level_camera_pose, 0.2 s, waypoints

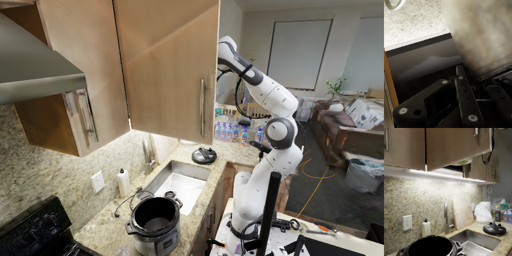R -86 160 998, -81 58 5, -30 -34 -89, 11. Camera 1081, 0 39 92, 100 0 0
R478540500419558505470466411011

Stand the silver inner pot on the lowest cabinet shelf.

R478531500418557505470465411000
